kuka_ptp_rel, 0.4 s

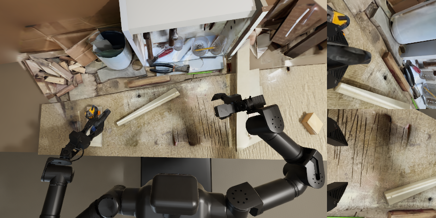R joints -46 -71 37 -127 -11 36 87, 399 -209 181, 1 36 -93, 96 26 11, 70. L joints 86 49 63 -125 50 8 -28, 321 428 98, 71 -36 -61, -52 -85 -10, 36. Camera 278 -17 1201, 11 7 -99, 1 -100 -7

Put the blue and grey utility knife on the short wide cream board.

R: GRIP(70.3)
L: PTP_REL {A1 -9.45, A2 -13.26, A3 -3.69, A4 5.78, A5 -3.48, A6 -0.16, A7 -13.03}
L: GRIP(0.4)
